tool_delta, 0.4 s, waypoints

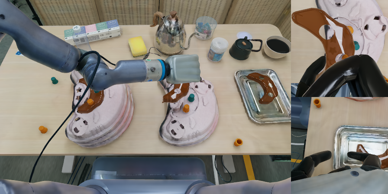R 499 538 321, -46 89 -5, -11 0 99, 30, tips 2 98 114, -10 122 141, -19 80 94, -33 81 77, -49 81 65. L 114 522 381, 6 99 13, 100 -6 5, 46, tips 16 91 119, 36 128 140, 34 77 90, 45 78 69, 61 79 61. Camera 700, -1 86 52, 100 1 0

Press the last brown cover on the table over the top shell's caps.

R501498502500500500506t500500499i500499500 L492516529500501508454t500500500i500500500r500500500
